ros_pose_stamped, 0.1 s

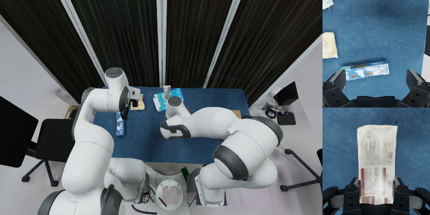R 310 -14 119, -2 -1 -100, -90 -44 2, 39. L 324 247 316, -3 1 -100, -100 3 3, 85. Camera -102 39 1173, 47 2 -88, 2 -100 -1
right_pose: {position: {x: 0.3102, y: -0.0138, z: 0.1195}, orientation: {x: 0.848, y: -0.530, z: -0.006, w: 0.008}}
right_gripper: {position: 0.0388}
left_pose: {position: {x: 0.3237, y: 0.2475, z: 0.3159}, orientation: {x: 0.696, y: -0.718, z: -0.014, w: 0.005}}
left_gripper: {position: 0.0850}

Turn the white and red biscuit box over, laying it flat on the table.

right_pose: {position: {x: 0.3084, y: -0.0102, z: 0.1196}, orientation: {x: 0.847, y: -0.529, z: -0.029, w: 0.049}}
right_gripper: {position: 0.0001}
